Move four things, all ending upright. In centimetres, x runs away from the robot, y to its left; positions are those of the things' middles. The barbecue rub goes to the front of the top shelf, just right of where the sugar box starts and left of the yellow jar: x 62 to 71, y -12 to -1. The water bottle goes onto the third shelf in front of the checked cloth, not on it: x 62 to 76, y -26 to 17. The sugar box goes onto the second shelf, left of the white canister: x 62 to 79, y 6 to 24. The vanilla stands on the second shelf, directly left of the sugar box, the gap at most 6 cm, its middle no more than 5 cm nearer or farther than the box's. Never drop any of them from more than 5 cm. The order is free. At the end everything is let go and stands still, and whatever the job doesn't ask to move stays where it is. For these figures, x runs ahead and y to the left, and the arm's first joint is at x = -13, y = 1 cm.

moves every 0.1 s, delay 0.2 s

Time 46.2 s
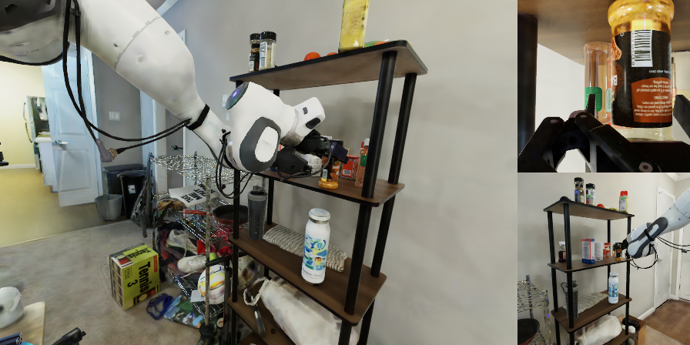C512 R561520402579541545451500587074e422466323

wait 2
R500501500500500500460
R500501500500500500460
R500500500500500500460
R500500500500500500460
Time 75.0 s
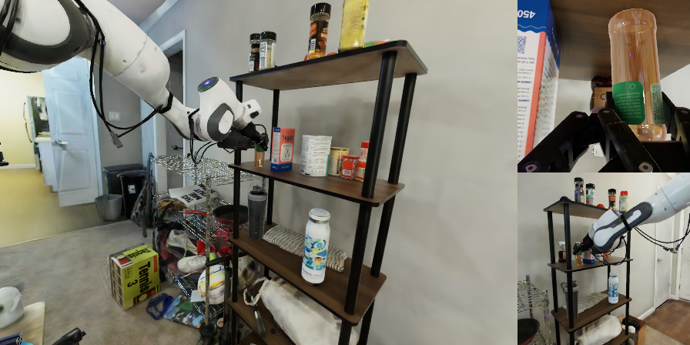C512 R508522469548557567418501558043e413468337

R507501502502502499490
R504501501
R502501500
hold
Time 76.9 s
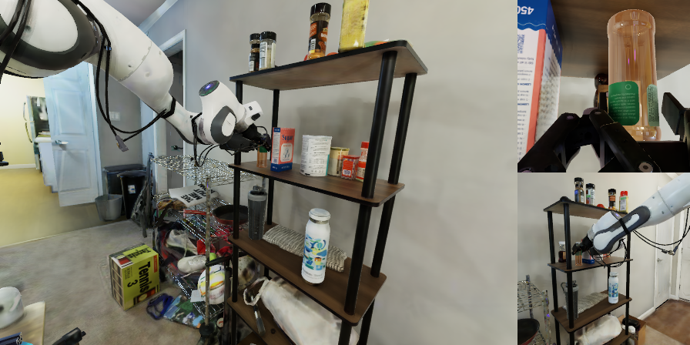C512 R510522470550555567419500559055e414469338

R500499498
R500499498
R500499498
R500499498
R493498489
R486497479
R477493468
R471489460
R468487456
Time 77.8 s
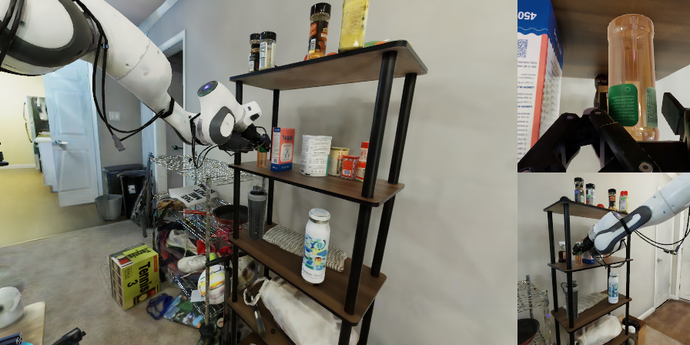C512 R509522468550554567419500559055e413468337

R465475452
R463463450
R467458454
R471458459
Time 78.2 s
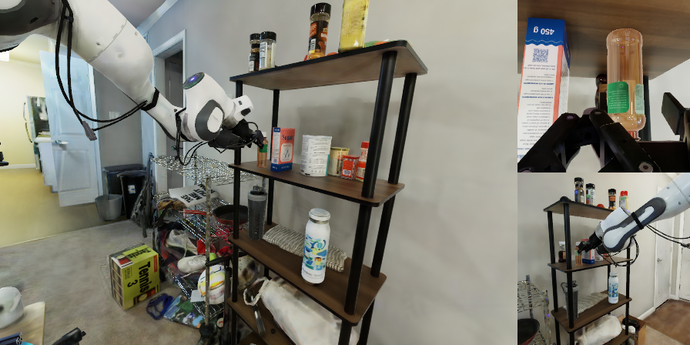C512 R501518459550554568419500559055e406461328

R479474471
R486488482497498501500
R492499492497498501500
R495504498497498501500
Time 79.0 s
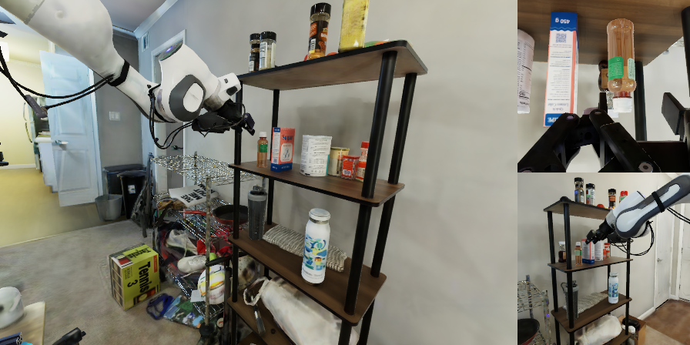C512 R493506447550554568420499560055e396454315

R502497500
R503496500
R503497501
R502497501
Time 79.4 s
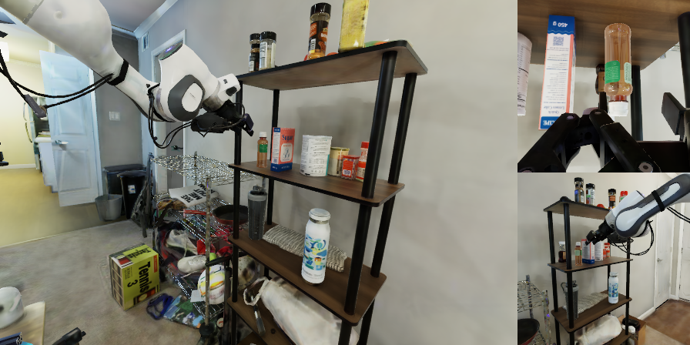C512 R492506447549555567419500559055e396454315

R501499502
hold
hold
hold
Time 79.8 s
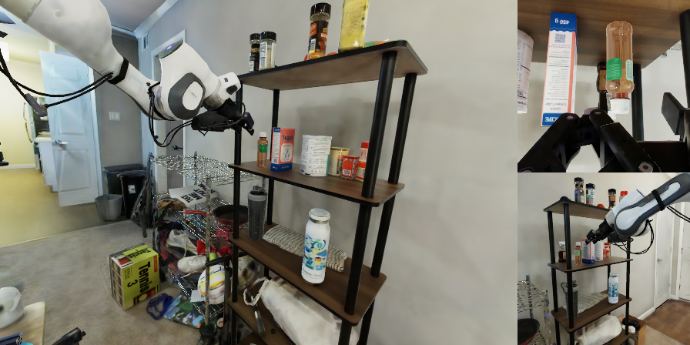C512 R493505447549555567419500559055e396454315

hold
hold
hold
hold
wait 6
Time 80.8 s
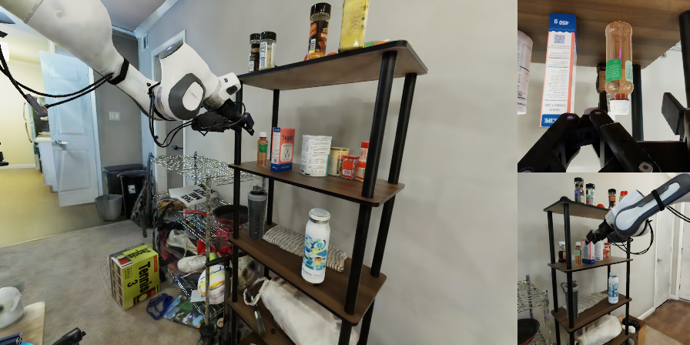C512 R493506447549555567419500559055e396454315

hold
hold
hold
hold
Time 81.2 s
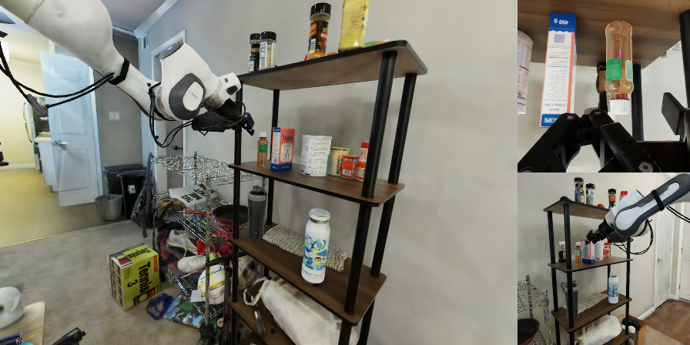C512 R493506447549555567419500559055e396454315

done
